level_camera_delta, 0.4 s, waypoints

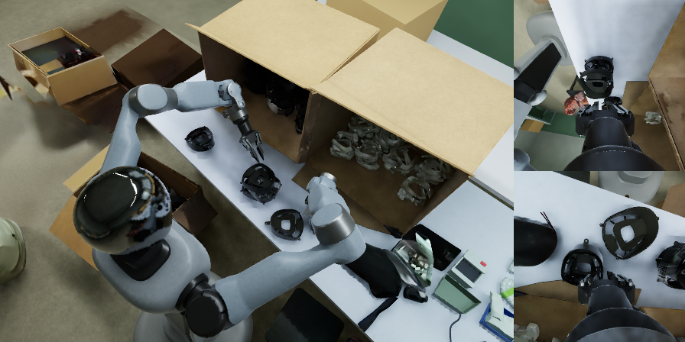R 242 1239 562, 8 97 21, -86 -4 51, 24. L 11 1091 720, 43 66 -62, 75 13 65, 23. Camera 1276, 0 85 52, 100 0 0

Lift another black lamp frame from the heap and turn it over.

R501505501500499500476 L458452426440486490501
